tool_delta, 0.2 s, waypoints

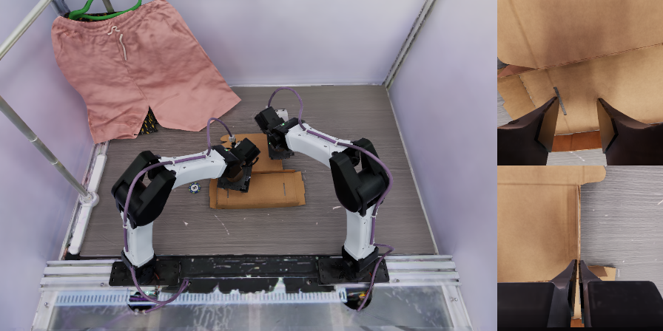R 98 884 543, 9 87 48, 99 -12 4, 1. L -58 926 445, 4 94 34, 98 2 -18, 49. Camera 944, -1 87 50, 100 1 0

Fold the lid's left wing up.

R506499503500502501499 L497505520499501498501
